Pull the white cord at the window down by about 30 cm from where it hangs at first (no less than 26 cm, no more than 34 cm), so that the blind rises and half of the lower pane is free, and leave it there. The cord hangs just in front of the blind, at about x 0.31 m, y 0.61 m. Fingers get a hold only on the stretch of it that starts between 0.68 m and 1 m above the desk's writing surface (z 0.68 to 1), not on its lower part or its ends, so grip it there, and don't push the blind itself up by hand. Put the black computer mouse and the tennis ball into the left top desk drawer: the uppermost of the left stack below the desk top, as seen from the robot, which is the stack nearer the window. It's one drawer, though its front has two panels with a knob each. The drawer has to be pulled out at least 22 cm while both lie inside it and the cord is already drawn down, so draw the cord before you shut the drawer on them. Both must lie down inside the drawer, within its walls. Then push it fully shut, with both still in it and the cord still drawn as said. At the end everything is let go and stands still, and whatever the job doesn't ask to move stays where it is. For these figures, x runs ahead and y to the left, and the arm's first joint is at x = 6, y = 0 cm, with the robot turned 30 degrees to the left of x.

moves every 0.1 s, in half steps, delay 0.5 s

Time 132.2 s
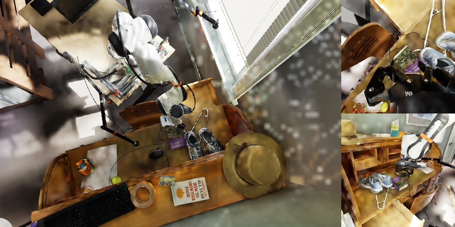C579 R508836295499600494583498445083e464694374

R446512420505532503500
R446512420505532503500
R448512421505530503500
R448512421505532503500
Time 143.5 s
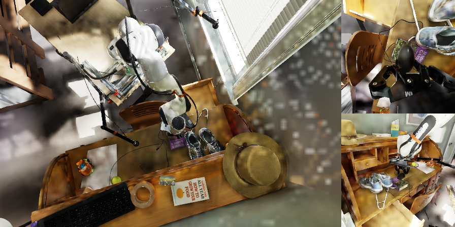C579 R508838287495600498555501417058e471699370

R540496593497482498490
R541498591497482496490
R540500589499484497490
R542504585499484497490
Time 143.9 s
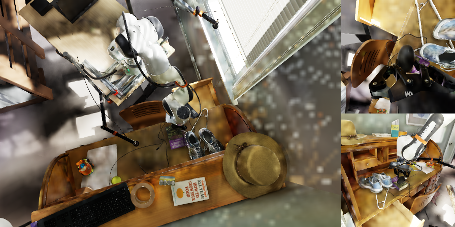C579 R516839300495600498563502422058e471696375

R544506582498482499490
R546508578498482499490
R550512576498482499490
R551518572498482499490
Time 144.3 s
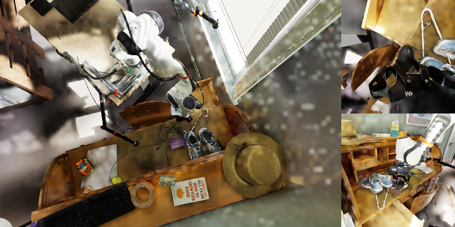C579 R524840313495600497570501429058e472695379

R552522568498484499490
R554528564498484499490
R558532560498482499490
R561532555498482499490
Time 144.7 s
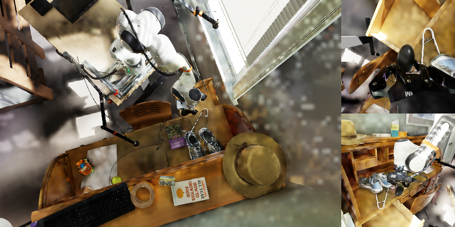C579 R534842325496600497577501437058e475695383

R565538552498482499490
R566542550498482499490
R564546549498484499490
R562554546500484500490
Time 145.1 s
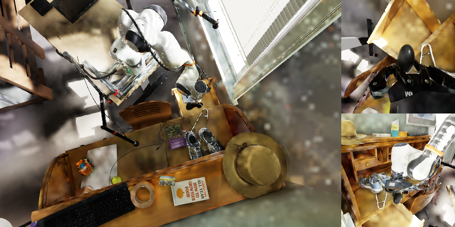C579 R543845336497600496583501444058e479696385

R559562542500482500490
R557566538498482499490
R551576533498488499490
R546584528498492499490
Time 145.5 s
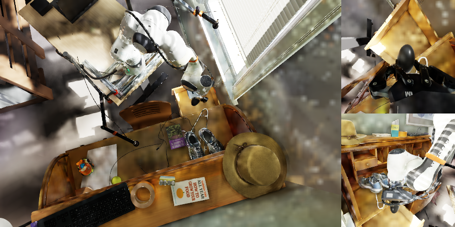C579 R551850344497600496587500451058e485699385

R543586526
R536592518
R532596513
R527596508
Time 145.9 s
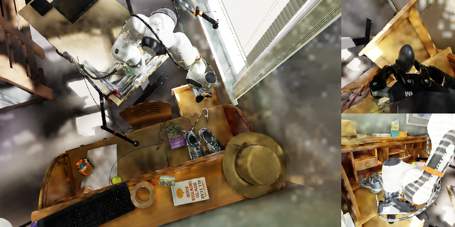C579 R561859352498600496592500460058e493707385

R522598501
R518600496
R515600494
R513602493
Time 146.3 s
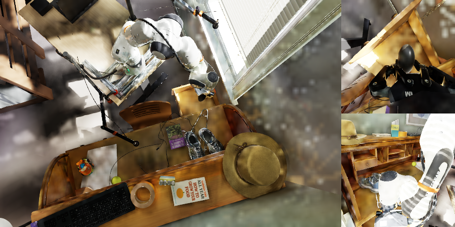C579 R566872356498600496592501462058e502716385

R513602493
R513590493
R511582492
R508576490
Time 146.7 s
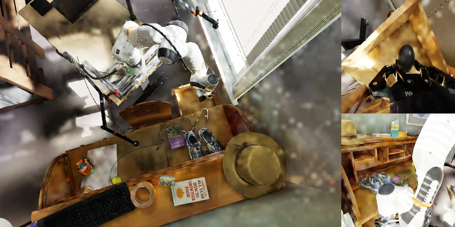C579 R568886358498600496592501462058e509727383

R506552490
R504532489
R504514489498502499518
R503502490497502501518
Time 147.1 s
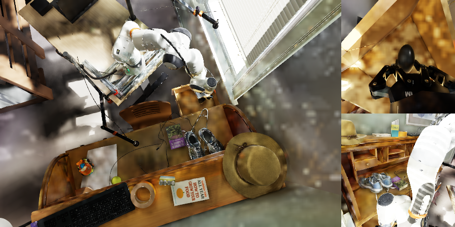C579 R569899358498600497593501462058e513738382

R500498491497502501518
R495500493497502501512
R493470496
R493440501
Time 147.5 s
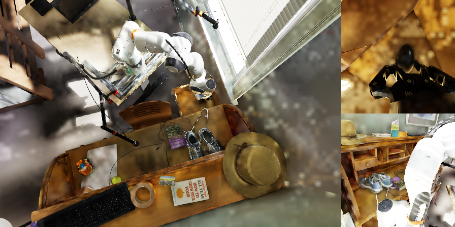C579 R570906358498600497593501462058e515745382

R494404503
R488374505
R479356509
R471348511503500506500
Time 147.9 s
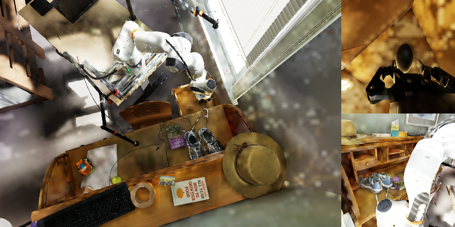C579 R571906357498600496592500462076e515745382

R465356513503500506500
R464366515503498506500
R463406516503498506500
R464440515503498506500
